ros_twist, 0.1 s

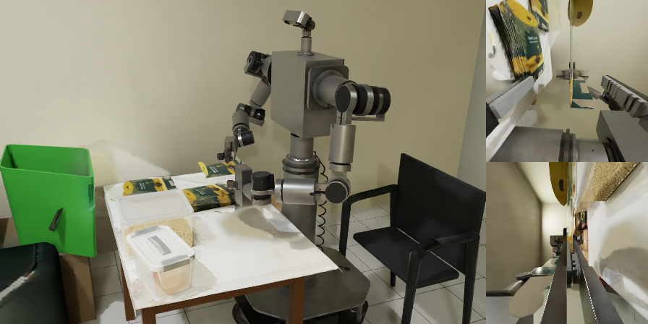R 308 -89 202, 42 91 -1, -1 -1 -100, 2. L 337 73 200, 2 -100 -8, -1 -8 100, 78. Camera 905 1739 908, -32 -88 -34, -94 34 0

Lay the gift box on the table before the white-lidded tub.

right_twist: {linear: {x: 0.000, y: 0.000, z: 0.000}, angular: {x: 0.00, y: 0.00, z: 0.00}}
right_gripper: {position: 0.000}
left_twist: {linear: {x: 0.044, y: -0.007, z: 0.005}, angular: {x: -0.20, y: 0.12, z: -0.10}}
left_gripper: {position: 0.078}
